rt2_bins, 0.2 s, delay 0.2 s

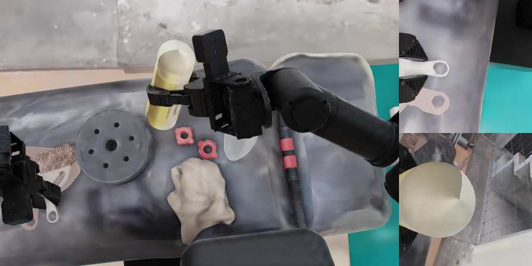R 440 79 190, 43 55 -72, 38 -83 -41, 71. L 247 389 15, -27 -11 -96, -14 99 -7, 25. Camera 147 43 1085, 20 -2 -98, -12 -99 0

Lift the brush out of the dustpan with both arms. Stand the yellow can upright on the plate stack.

0 112 162 128 117 108 167 182 128 128 128 128 128 128 255
